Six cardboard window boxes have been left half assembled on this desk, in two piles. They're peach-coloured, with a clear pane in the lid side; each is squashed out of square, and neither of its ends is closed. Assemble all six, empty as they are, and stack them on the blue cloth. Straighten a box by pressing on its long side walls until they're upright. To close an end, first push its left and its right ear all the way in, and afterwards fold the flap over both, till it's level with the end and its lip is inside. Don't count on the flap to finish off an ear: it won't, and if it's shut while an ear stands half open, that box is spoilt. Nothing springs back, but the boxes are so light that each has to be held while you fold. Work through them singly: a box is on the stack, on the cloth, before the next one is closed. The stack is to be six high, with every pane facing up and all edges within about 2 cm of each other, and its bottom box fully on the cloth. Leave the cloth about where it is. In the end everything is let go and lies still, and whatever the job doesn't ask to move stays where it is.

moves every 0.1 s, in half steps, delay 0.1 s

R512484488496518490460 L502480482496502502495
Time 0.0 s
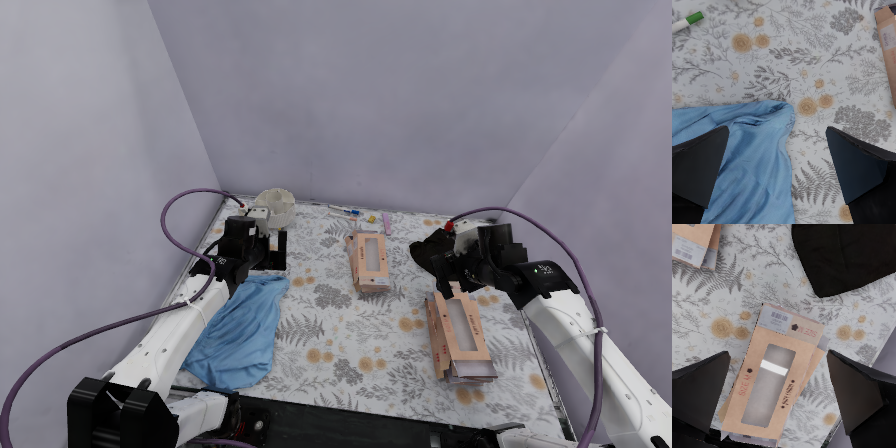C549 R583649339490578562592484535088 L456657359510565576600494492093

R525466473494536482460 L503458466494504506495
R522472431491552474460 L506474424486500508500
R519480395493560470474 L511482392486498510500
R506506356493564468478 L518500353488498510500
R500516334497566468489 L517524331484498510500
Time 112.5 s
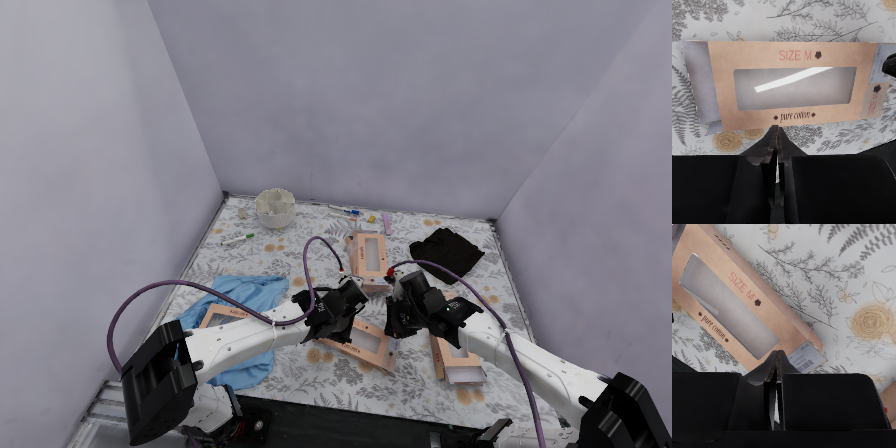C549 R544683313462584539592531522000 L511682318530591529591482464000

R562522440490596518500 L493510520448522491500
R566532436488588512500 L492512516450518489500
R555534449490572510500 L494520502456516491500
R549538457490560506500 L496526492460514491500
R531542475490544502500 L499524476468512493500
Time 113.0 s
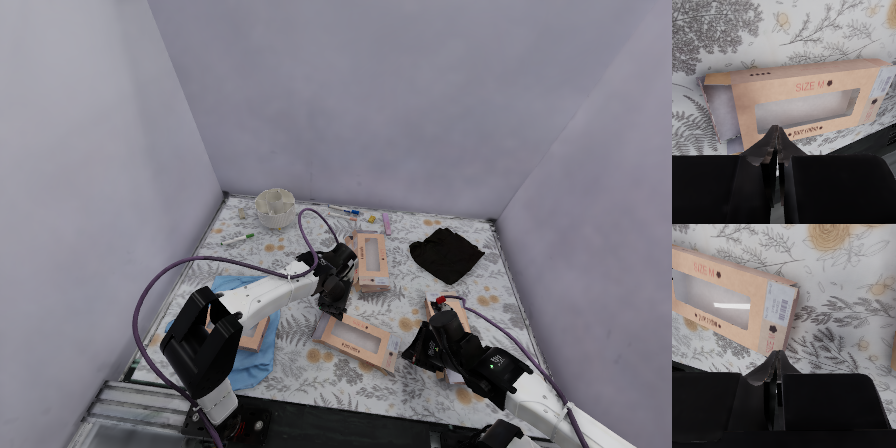C549 R554684300470580552585547476000 L510685327534594506589471465000

R516544490488528500500 L501518470474510493500
R510538498490518496500 L503508472482508494500
R510532504494512494500 L501504476484506494500
R508524506496510492500 L501504478486504494500
R508522506498508492500 L501504478486504494500
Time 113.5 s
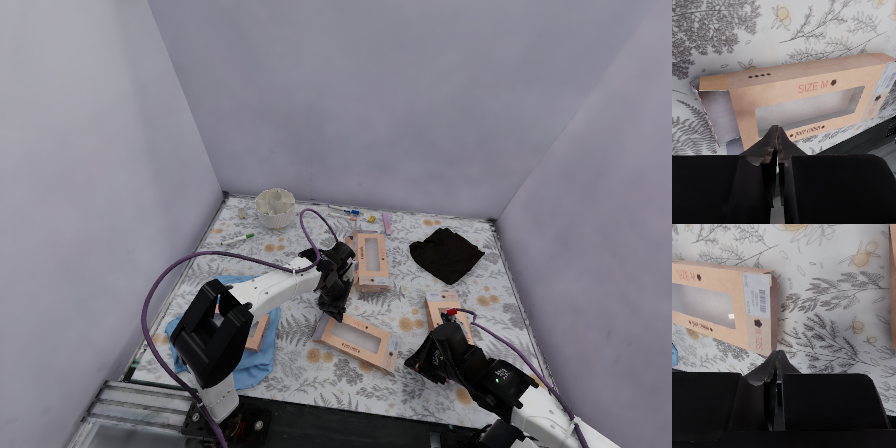C549 R555687299472582551582548468000 L510686326534594503588469465000

R508522506498506492500 L501504478486504494500
R508520506498506490500 L499506480486504496500
R510518504498504492500 L498506484488504498500
R508512504500504494500 L496506488492502500500
R506504504 L498502494
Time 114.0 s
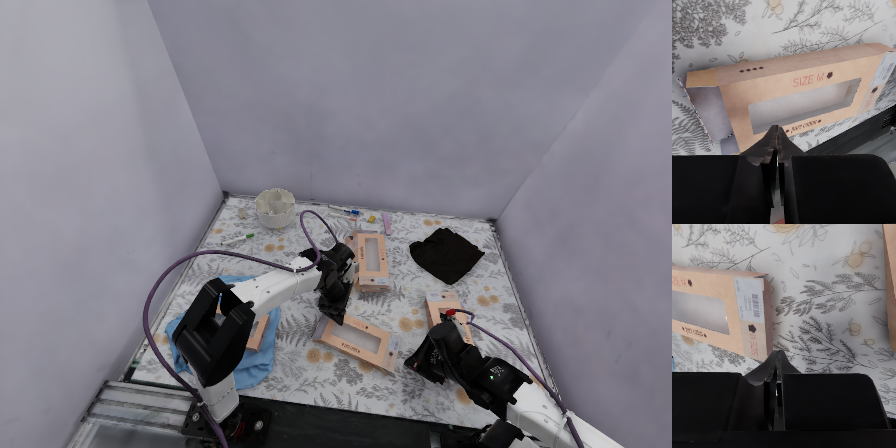C549 R556689299476583550582545465000 L511687323536593496587465465000

R504502502
hold
hold
hold
hold
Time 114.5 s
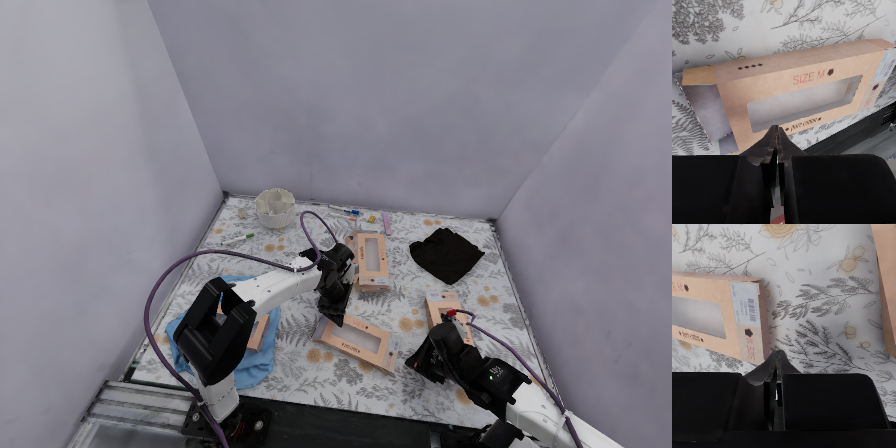C549 R556689299477583551582544465000 L511687323536593495587465465000

hold
R492520510500494504500 L496522502
R485542522500490510500 L492544500
R475546531500492516500 L488554500500500502500
R467534537505494520500 L486554498500500506500
R457510529509494524500 L488544504502500508500
R455500523511494524500 L486538504502500510500
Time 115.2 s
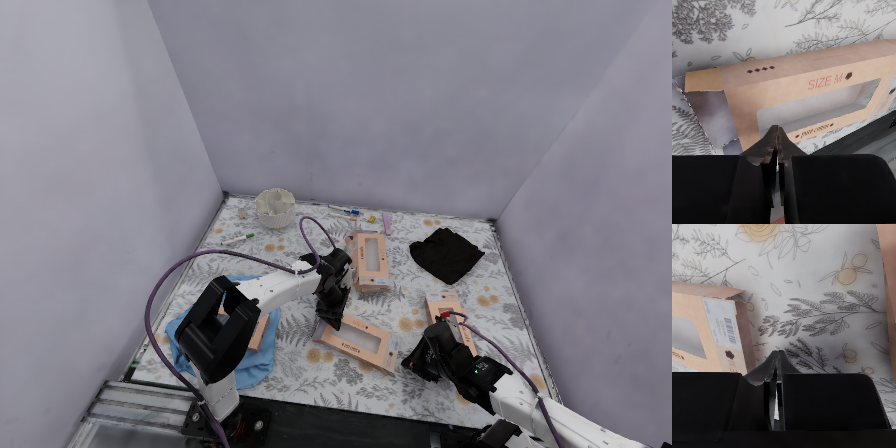C549 R554698302473583549581547464000 L509692322535593494587465465000

R467482521508498512500 L482526502504500508500
R477464525504502502500 L480518501506500506500
R477450523502502494500 L480520501506500506500
R475442527500502488500 L480522501504500508500
R477450521498502484500 L480522501502500510500
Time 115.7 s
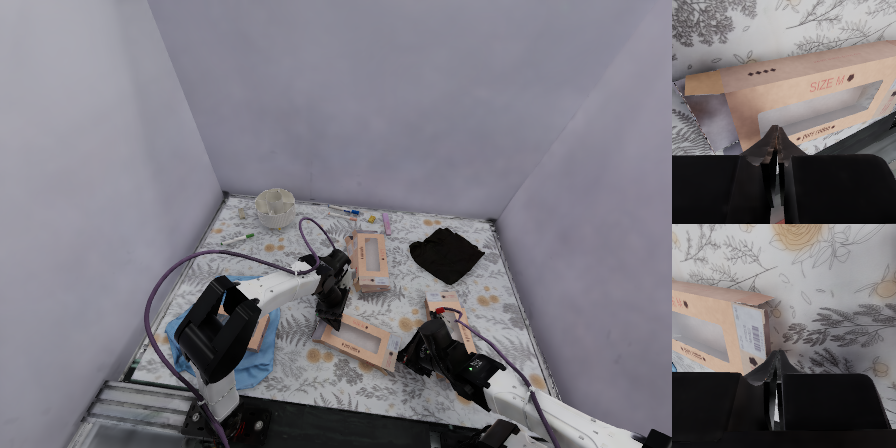C549 R551695305474582550581547465000 L509693322536593495587464465000

R469448523498502486500 L482522500502502510500
R459448527498500492500 L482522500502500510500
R447448529500500496500 L482522500502500510500
R433450526502490508500 L482522500502500510500
R419450520505480520500 L482520500502500510500
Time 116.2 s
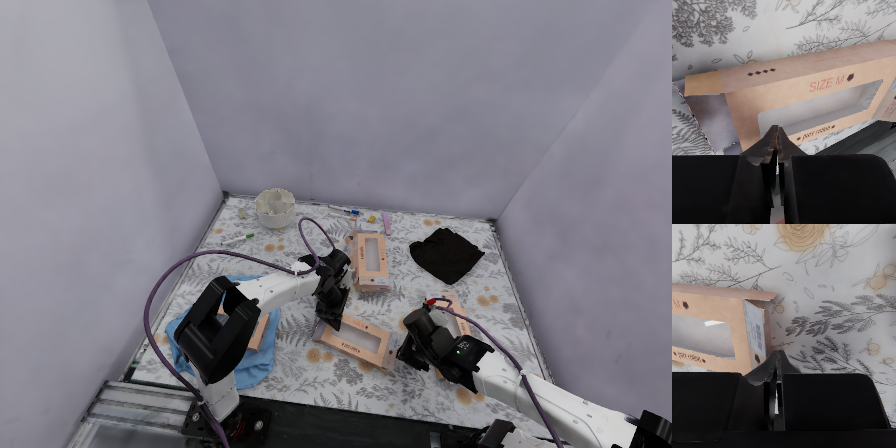C549 R551692305489589544589529464000 L509693322536593495587464465000

R451442545517480546500 L482520500502500510500
R482432569528480563500 L482520500502500510500
R507452606528494563500 L482520500502500510500
R528472637529506547500 L482520500502500510500
R509488602521498525500 L482520500502500510500
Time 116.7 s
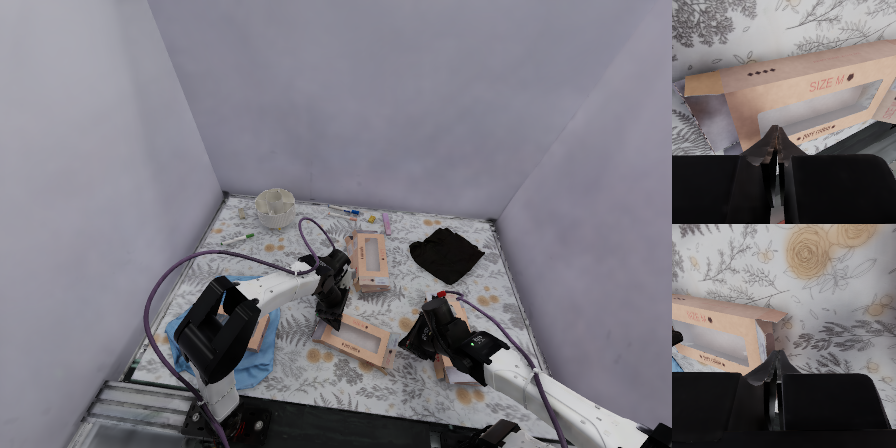C549 R556690318473582551577550461000 L509693322536593495587464465000

R494496558514490514500 L482520498502500510500
R479478529514486510500 L482520498502500510500
R478472517512486510500 L482520498500500510500
R484478510508488506500 L482520498500500510500
R486482508508490506500 L482520498500500510500
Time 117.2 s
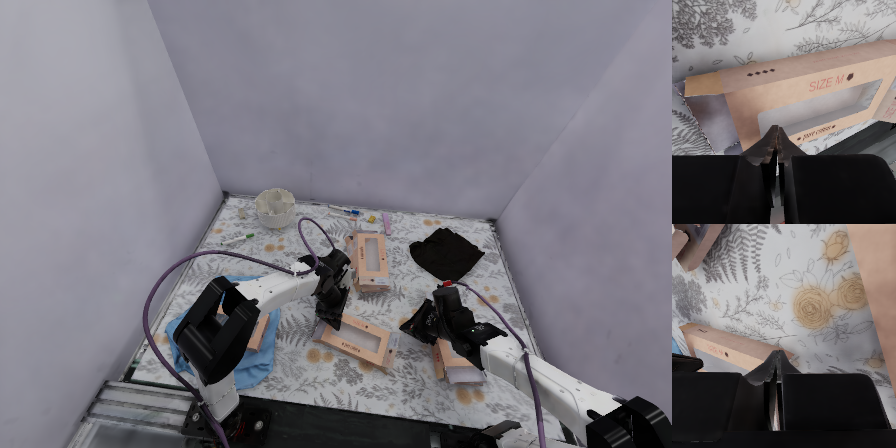C549 R556690322470579553576554464000 L509693322537593496587464465000

R490484508506492504500 L482520498500500510500
R492486508506496504500 L482520498500500510500
R496488506 L482520498500500510500
R496490506 L482520498500500510500
R498490506 L482520498500500510500
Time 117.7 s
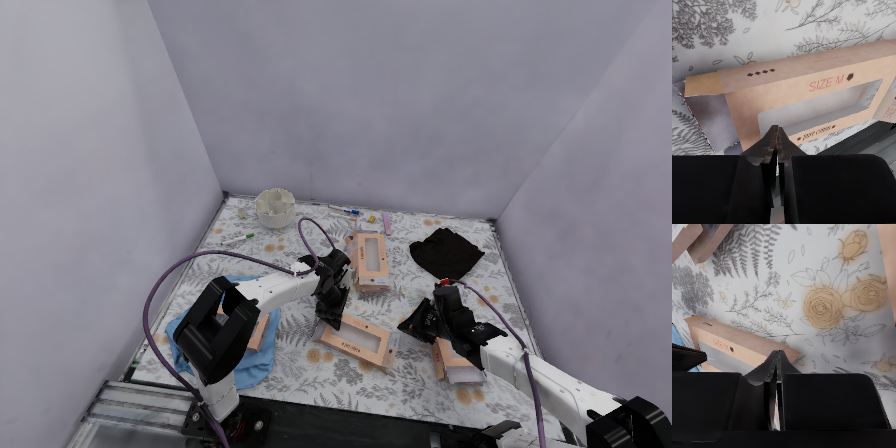C549 R554689323466577553577556468000 L509693322537593496587464465000

R500492506 L482520498500500510500
R500494504 L482520498500500510500
L482520498500500510500
L482520498500500510500
L482520498500500510500
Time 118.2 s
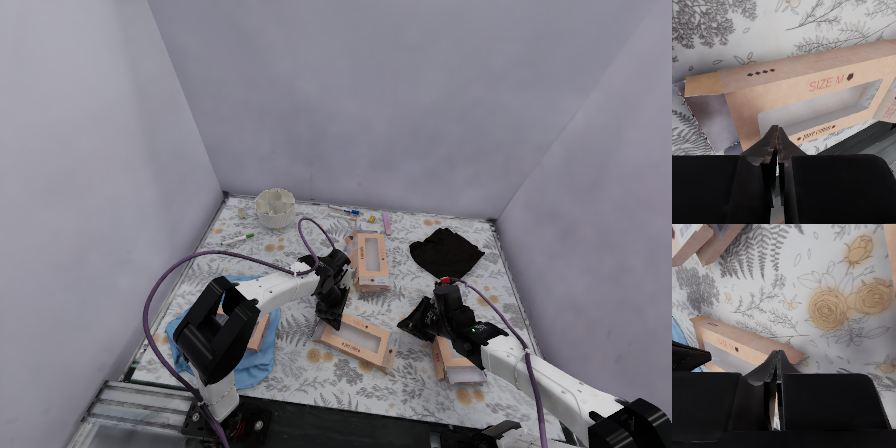C549 R554688323466577554576556469000 L509693322537593496587464465000

L482520498500500510500
R537504479491506480500 L482520498500500510500
R575506458483512460500 L482520498500500510500
R576522414479518463500 L482520498500500510500
R567542376477522469500 L482520498500500510500
R514546356484506482500 L482520498500500510500
R466542353486490492500 L482520498500500510500
